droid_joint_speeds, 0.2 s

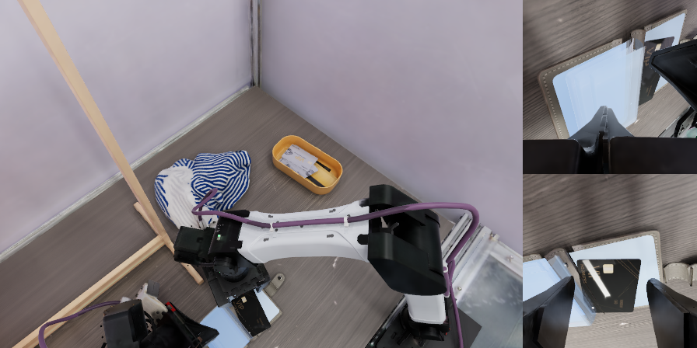R joints 33 115 84 -56 4 52, 295 -90 33, 8 -3 -100, -32 -95 1, 59. L joints -31 110 63 -14 32 -37, 286 7 31, 7 -67 -74, -7 -75 66, 0. Camera 148 6 759, 38 -39 -84, -71 -70 0

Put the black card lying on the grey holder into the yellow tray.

[0.01, 0.04, -0.06, 0.09, 0.00, 0.01, 0.32, -0.01, -0.02, -0.01, 0.01, -0.02, 0.00, 1.00]
